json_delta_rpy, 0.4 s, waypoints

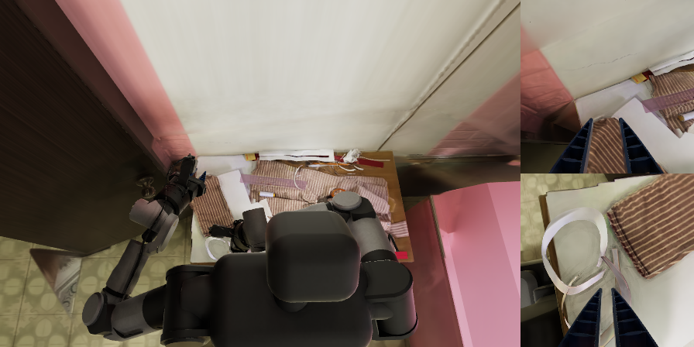R 191 154 59, 5 34 -94, 99 -15 -1, 11. L 404 266 191, 73 -29 -62, -37 -93 0, 30. Camera 10 47 1307, 33 1 -94, -2 -100 -2

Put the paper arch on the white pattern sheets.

{"right": {"position": {"x": -0.6, "y": -0.3, "z": -19.4}, "rotation": {"roll": -0.4, "pitch": -0.1, "yaw": 0.1}, "grip": 0.09}, "left": {"position": {"x": 0.0, "y": -0.3, "z": 0.2}, "rotation": {"roll": 0.1, "pitch": -0.1, "yaw": 0.0}, "grip": 0.30}}
